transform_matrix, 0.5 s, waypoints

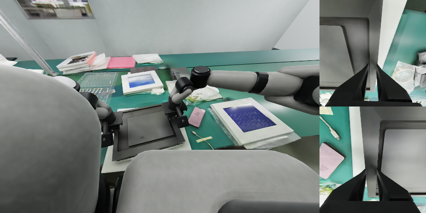R 355 -6 58, 2 -1 -100, -25 97 -1, 25. L 285 261 54, 2 0 -100, -25 97 -1, 19. Base. Camera 62 60 447, 69 0 -72, 0 -100 0
right matrix: -0.969 -0.247 0.018 0.355 -0.248 0.969 -0.005 -0.006 -0.016 -0.010 -1.000 0.058; gripper: 0.025
left matrix: -0.968 -0.248 0.025 0.285 -0.248 0.969 -0.002 0.261 -0.023 -0.008 -1.000 0.054; gripper: 0.019
base: 0.000 0.000 0.000

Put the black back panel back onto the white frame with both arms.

right matrix: -0.968 -0.249 0.028 0.355 -0.249 0.969 0.006 -0.005 -0.029 -0.001 -1.000 0.051; gripper: 0.008
left matrix: -0.968 -0.248 0.034 0.285 -0.248 0.969 0.001 0.261 -0.033 -0.008 -0.999 0.048; gripper: 0.003
base: 0.000 0.000 -0.001
